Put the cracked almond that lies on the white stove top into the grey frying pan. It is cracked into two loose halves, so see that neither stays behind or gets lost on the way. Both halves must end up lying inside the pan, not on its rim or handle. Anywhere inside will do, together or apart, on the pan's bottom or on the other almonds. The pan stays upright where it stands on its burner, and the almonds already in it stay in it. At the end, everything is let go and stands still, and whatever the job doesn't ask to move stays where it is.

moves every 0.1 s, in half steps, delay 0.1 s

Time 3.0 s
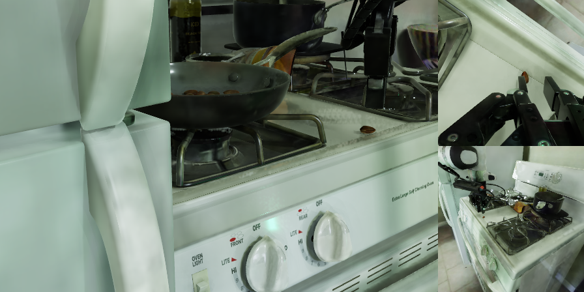C518 R548544425500600500468500405027e641422374

R497500505
hold
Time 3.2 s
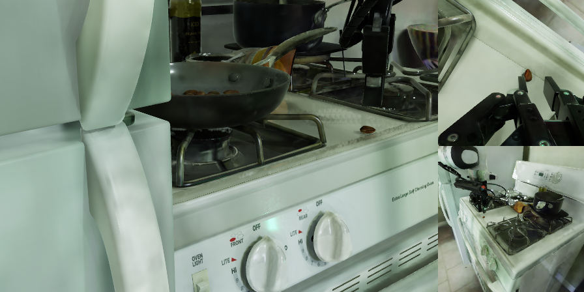C518 R548543426500600500468500405027e640422375

hold
hold
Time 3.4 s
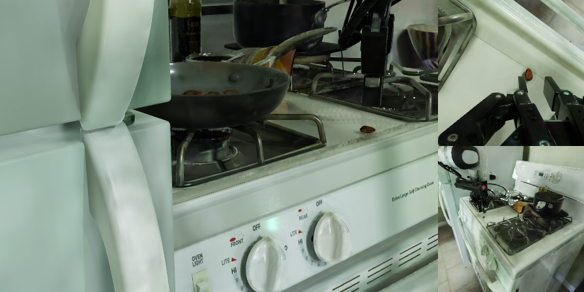C518 R548544426500600500468500405027e640422375

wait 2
R500506498
R500512500
R500514500
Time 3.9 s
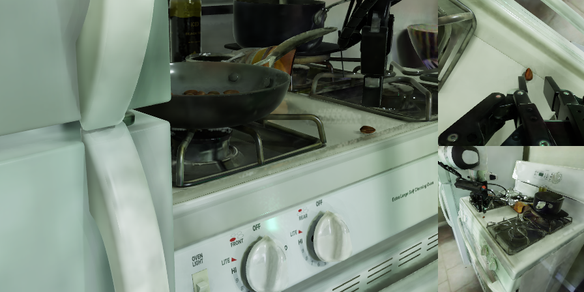C518 R548544426499600500468500405027e640422375

R500518498
R502520498
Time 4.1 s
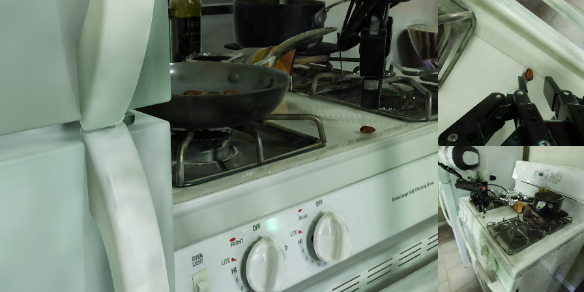C518 R548545426499600500469500405027e640422376

R502518498
R504518497
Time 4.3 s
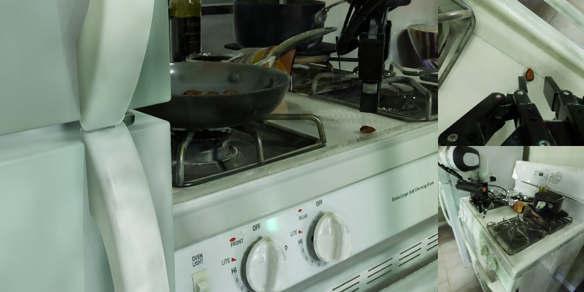C518 R547546426499600500469500405027e639422376

R504520497
R504518497
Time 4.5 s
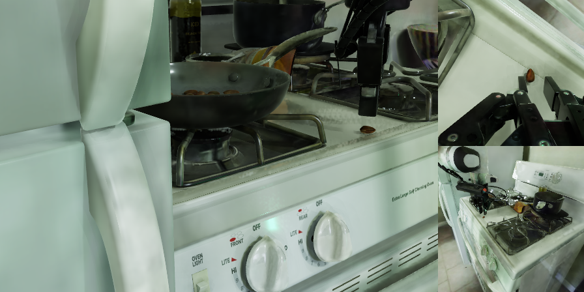C518 R547547426500600500469500405027e638422377

R506520497
R506522497
